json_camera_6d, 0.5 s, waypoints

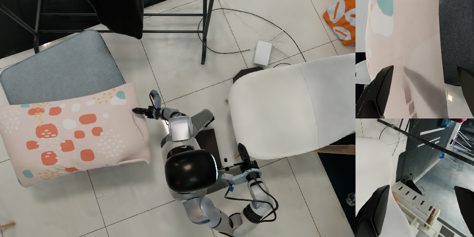R 242 122 1093, -18 -72 67, -35 -59 -73, 78. L -193 -38 1437, -92 -10 38, 38 2 92, 77. Camera 1878, 0 -16 -99
{"right": {"position": [0.242, 0.122, 1.093], "rotation": [-0.918, 0.366, 0.152, -0.354, -0.588, -0.727], "gripper": 0.078}, "left": {"position": [-0.193, -0.038, 1.437], "rotation": [0.105, -0.994, -0.017, 0.384, 0.024, 0.923], "gripper": 0.077}}

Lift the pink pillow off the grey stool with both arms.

{"right": {"position": [0.242, 0.122, 1.093], "rotation": [-0.918, 0.365, 0.153, -0.355, -0.589, -0.726], "gripper": 0.078}, "left": {"position": [-0.208, -0.036, 1.435], "rotation": [0.040, -0.995, -0.090, 0.386, -0.068, 0.920], "gripper": 0.078}}
